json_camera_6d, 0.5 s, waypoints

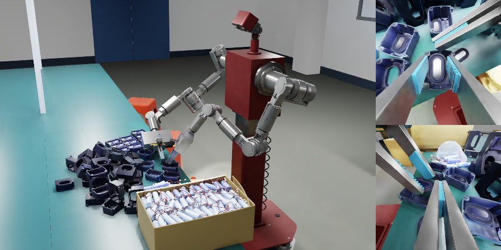R -120 157 1853, 25 68 -68, -96 9 -27, 0. L -83 159 1840, -57 76 32, 7 -34 94, 29. Camera 840, 0 -94 -34
{"right": {"position": [-0.120, 0.157, 1.853], "rotation": [0.120, -0.723, -0.680, -0.960, 0.090, -0.265], "gripper": 0.000}, "left": {"position": [-0.083, 0.159, 1.840], "rotation": [-0.818, -0.556, -0.147, 0.066, -0.345, 0.936], "gripper": 0.029}}

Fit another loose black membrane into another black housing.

{"right": {"position": [-0.118, 0.161, 1.850], "rotation": [0.123, -0.729, -0.674, -0.959, 0.089, -0.271], "gripper": 0.000}, "left": {"position": [-0.083, 0.162, 1.841], "rotation": [-0.818, -0.556, -0.147, 0.066, -0.344, 0.937], "gripper": 0.019}}
